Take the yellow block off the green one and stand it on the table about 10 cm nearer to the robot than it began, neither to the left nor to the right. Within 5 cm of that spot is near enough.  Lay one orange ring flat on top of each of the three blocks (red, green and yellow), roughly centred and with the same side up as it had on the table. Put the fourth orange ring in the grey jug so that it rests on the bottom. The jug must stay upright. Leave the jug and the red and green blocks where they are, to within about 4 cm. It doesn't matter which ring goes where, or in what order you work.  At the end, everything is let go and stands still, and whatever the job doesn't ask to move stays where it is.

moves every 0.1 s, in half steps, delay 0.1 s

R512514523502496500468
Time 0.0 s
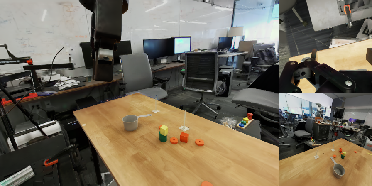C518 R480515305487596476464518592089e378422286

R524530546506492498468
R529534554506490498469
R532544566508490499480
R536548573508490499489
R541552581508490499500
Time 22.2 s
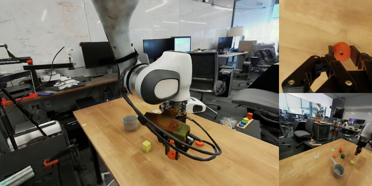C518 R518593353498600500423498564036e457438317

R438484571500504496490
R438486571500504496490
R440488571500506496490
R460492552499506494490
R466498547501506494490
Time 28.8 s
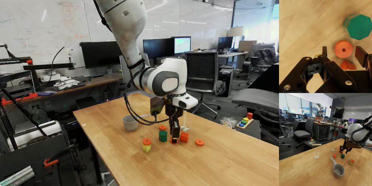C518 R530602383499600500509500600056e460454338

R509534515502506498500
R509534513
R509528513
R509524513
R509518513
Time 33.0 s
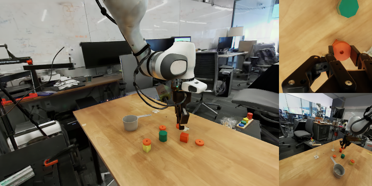C518 R539588385500600500500500600036e459451336

R535548513500488500490
R531542513500490500490
R527538512500492498490
R523534512
R521534510
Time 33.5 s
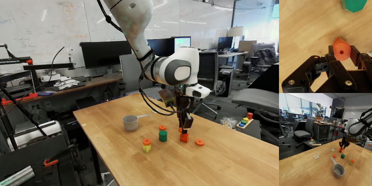C518 R541593385499600500496500600036e461455337

R521534510
R521530510
R523526510
R523520512
R523518512
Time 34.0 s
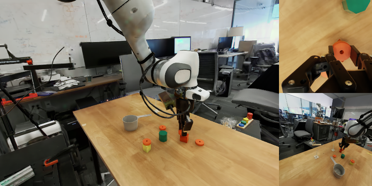C518 R540596385498600499496501600036e462457338

R523516512
R521516510
R519516508
R515512507
R508508503
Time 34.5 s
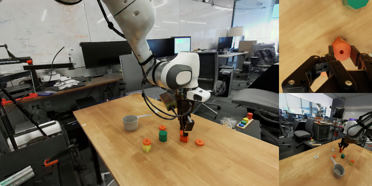C518 R543598386500600500494500600036e463459338

R504502504
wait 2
R498498498
R498498498
R498498498
R498498498
R498498498
R498498498
R498498498
R498498498
R498498498
R498498498
R498498498
R498498498
R498498498
R498498498
R498498498500500500520
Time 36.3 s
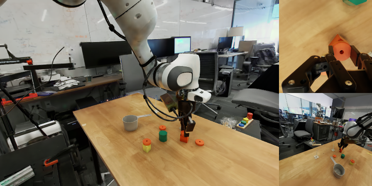C518 R543598387500600500494500600036e464460338

R498496498500500500520
R500480496500500500520
R502462496500500500514
R525454484500500500505
R546452472
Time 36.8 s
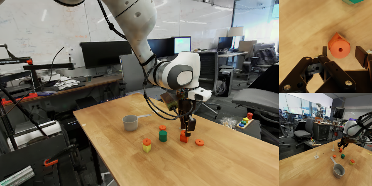C518 R545595387501600501494499600056e464459337

R561482461
R569512460
R562532469
R547554484
R534562497
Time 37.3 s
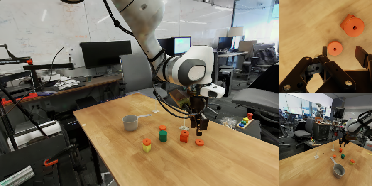C518 R555593379502600501495499600056e467460334

R523562506
R521554510
R519544510
R519534508
R517528507
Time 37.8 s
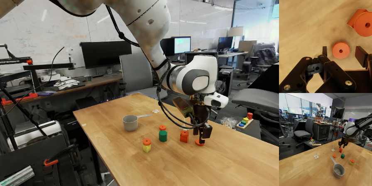C518 R556601379501600500494500600056e470467335

R515528507
R513530507
R513532509
R513530509
R513524509
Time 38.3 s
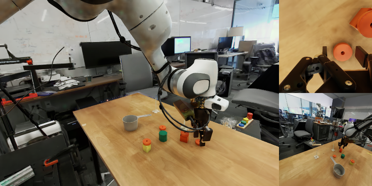C518 R557604379500600500494500600056e471469335

R513518509
R513514509
R513512509
R513512509
R509512507
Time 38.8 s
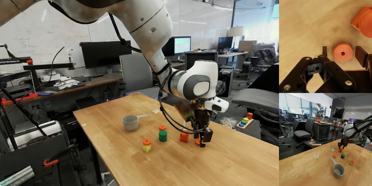C518 R557605379501600500494500600056e471471336

R506510505
R502506504
hold
hold
R496496500
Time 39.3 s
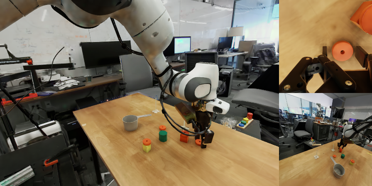C518 R559607380501600500494500600056e472473336

R496496500
R494496499
R494498499
R494498499
R496496498
R496496498
R498496498
R498496500
R498496500
R498496500
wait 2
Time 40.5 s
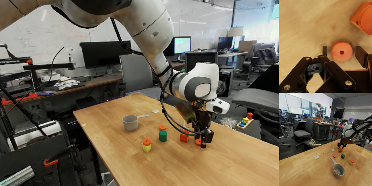C518 R558607380500600500494500600056e472473336

hold
hold
hold
R498500498500502500460
R498500498500500500460
R498500498498500500460
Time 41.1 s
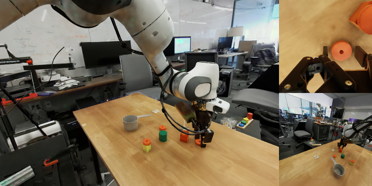C518 R558606380500600500494500600044e472472336

R498500498498500500460
R498478498498500500464
R498456498500500500464
R484422503500500500464
R472396504
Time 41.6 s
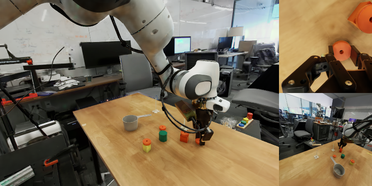C518 R559603380500600501494499600036e470469335

R437386513
R405386518
R387414522
R381440520
R387462516
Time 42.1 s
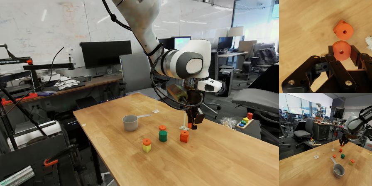C518 R545584385498600501492499600036e462454334

R422480509498506496490
R431496510499506494490
R433506512499504494490
R425514516499504492490
R443510517499504492490
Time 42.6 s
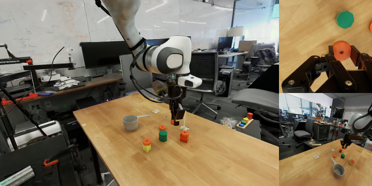C518 R529584387496600500492500600036e455446335

R455520516501504492490
R469528513501504492490
R479534510501504492490
R485536511501504492490
R491534513501504492490
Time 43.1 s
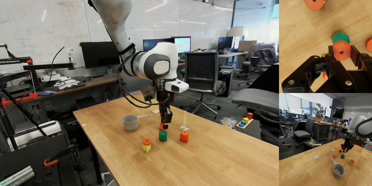C518 R519588388497600500493500600036e452444336

R499532514501504492490
R507532513501504494490
R513530515501502494490
R517530515501502494490
R519530516501504492490
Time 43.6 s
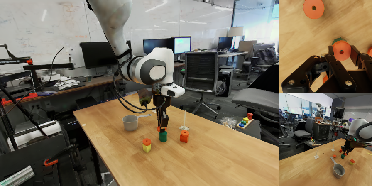C518 R516592388497600499493500600036e452445337

R519530516501504492490
R521526516501504492490
R522520518501502494490
R522514518501502494490
R522510520501502494490
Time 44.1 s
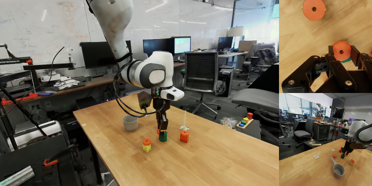C518 R516595388497600499493501600036e453447338

R524510520501502494490
R524510520501502494490
R521510516501502494490
R515510511
R508506505
